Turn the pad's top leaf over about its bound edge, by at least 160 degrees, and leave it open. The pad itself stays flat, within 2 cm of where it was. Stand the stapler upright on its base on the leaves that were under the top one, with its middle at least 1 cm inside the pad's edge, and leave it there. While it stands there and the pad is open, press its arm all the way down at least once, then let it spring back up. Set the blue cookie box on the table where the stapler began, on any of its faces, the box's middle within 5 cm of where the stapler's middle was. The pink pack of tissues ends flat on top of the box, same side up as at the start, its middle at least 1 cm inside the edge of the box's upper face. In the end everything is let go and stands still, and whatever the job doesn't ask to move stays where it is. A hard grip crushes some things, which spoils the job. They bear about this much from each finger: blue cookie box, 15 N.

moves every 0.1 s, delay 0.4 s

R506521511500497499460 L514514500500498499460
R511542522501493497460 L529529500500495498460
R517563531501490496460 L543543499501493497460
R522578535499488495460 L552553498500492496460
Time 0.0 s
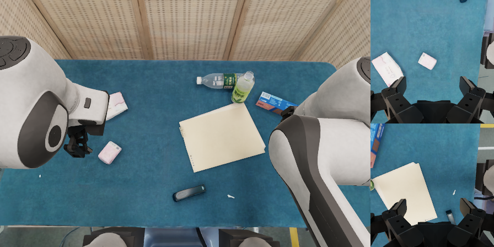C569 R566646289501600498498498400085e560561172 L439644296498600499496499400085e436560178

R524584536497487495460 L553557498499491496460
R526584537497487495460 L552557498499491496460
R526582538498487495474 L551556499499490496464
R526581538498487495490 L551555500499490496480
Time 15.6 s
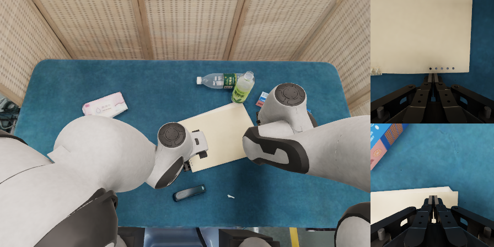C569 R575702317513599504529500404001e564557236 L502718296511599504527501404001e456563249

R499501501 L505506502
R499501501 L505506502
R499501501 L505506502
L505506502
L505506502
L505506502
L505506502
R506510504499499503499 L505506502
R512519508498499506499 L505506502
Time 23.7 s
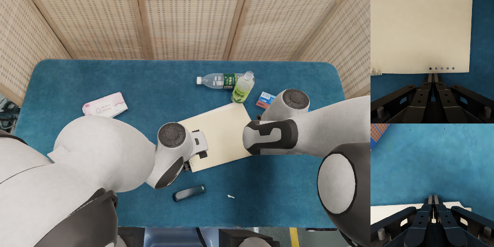C569 R579718320505600502530500405001e567565252 L502718296511599504527501404001e456563249

R505491495500502496499 L505506502
R501496494500502497499 L505506502
R500499494 L505506502
R498501493 L505506502
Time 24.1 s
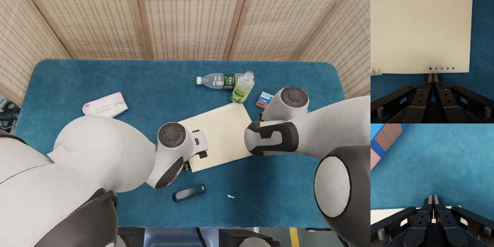C569 R581715322510599504531501405001e566564251 L502718296511599504527501404001e456563249

R497503493 L505506502
R496505493 L505506502
R496505493 L505506502
R497504494 L505506502
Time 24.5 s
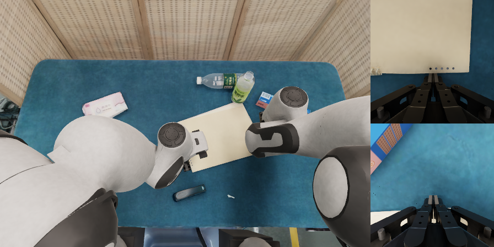C569 R582715322511599504530501405001e565564251 L502718296511599504527501404001e456563249

R497504494 L505506502
R498502494 L505506502
R498502494 L505506502
R497501494 L505506502
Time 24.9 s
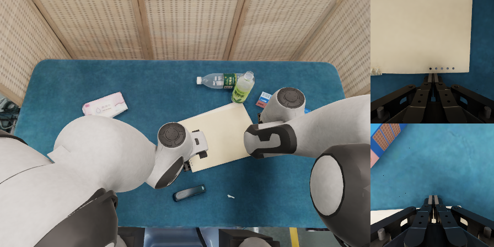C569 R581716321512599504530500405001e565564252 L502718296511599504527501404001e456563249

R497501494 L505506502
R498500494 L505506502
R498500494 L505506502
R498500494 L505506502
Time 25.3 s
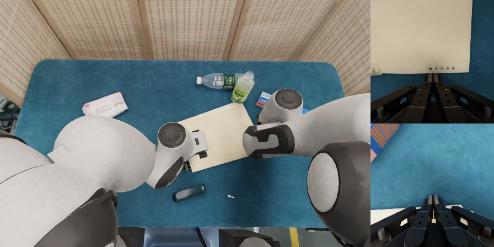C569 R580718321512599503530500405001e564565253 L502718296511599504527501404001e456563249

R498500494 L505506502
R498500494 L505506502
R498500494 L505506502
R498500494 L505506502
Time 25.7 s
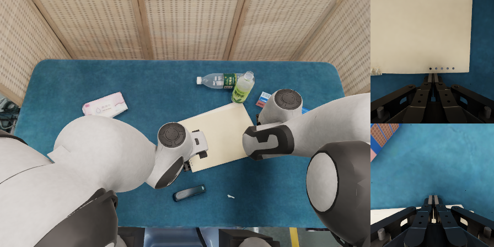C569 R580718321512599504530500405001e564565253 L502718296511599504527501404001e456563249

R498500495 L505506502
R498500495 L505506502
R498500495 L505506502
R498500495 L505506502
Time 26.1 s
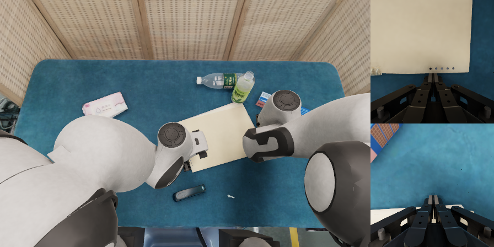C569 R580718321513599505530500404001e564565253 L502718296511599504527501404001e456563249

R498500495 L505506502
R498500495 L505506502
R496500494 L505506502
R495500493 L505506502
R493499492 L505506502
R492499492 L505506502
R491499491 L505506502
R490500491 L505506502
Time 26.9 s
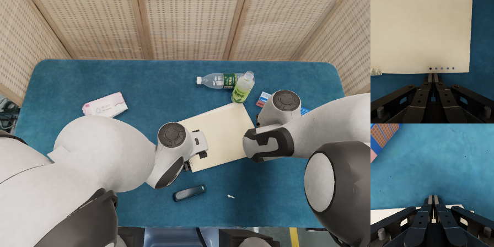C569 R580718321513599505529501404001e563565253 L502718296511599504527501404001e456563249

R489500490 L505506502
R489500490 L505506502
R488500490 L505506502
R488500490 L505506502
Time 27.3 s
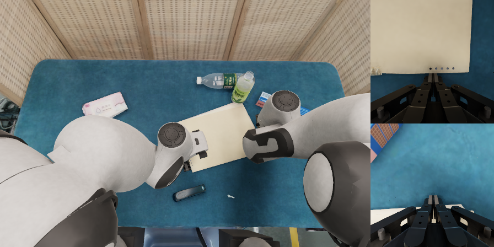C569 R580718321514599505529501404001e563565253 L502718296511599504527501404001e456563249

R488499490 L505506502
R488499490 L505506502
R500500500500500500499 L505506502
L505506502
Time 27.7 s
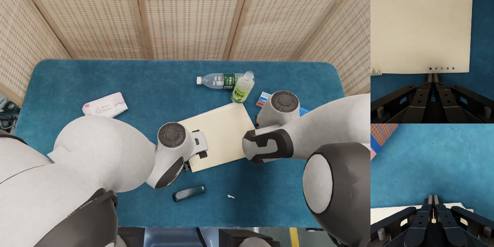C569 R579718320514599505529501404001e563565253 L502718296511599504527501404001e456563249

L505506502
L505506502
L505506502
L505506502
L505506502
L505506502
L505506502
R501496499 L505506502
R502491498499500501499 L505506502
R504487499 L505506502
R505483499 L505506502
R507483499 L505506502
R507484500 L505506502
R506488499 L505506502
R504492499 L505506502
R502495498 L505506502
